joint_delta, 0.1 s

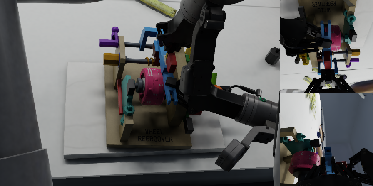R joints 55 58 -95 -102 -31 -14 -28, 407 -17 179, 39 92 -2, 7 0 100, 12. L joints -118 10 115 -87 -4 -18 -66, 466 -20 224, 30 -1 -95, 5 100 0, 12. Camera 2 203 750, 55 -23 -81, -12 -97 19

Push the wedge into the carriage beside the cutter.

R500500500500500500500488 L496492522496496507521488
